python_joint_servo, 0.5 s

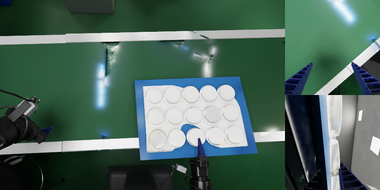R joints -8 -44 94 -79 86 93 -34, 242 -273 48, 99 5 -10, 10 0 99, 21. L joints 1 101 -15 -117 92 41 104, 333 361 173, 31 -23 -92, -63 -78 -2, 94. Camera 300 0 877, 18 -3 -98, 0 -100 3
right.servo_j([-0.143, -0.767, 1.634, -1.377, 1.496, 1.618, -0.597])
right.gripper.move(0.021)
left.servo_j([0.020, 1.771, -0.262, -2.045, 1.613, 0.718, 1.819])
left.gripper.move(0.094)

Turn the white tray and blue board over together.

right.servo_j([-0.112, -0.750, 1.586, -1.339, 1.520, 1.596, -0.582])
right.gripper.move(0.034)
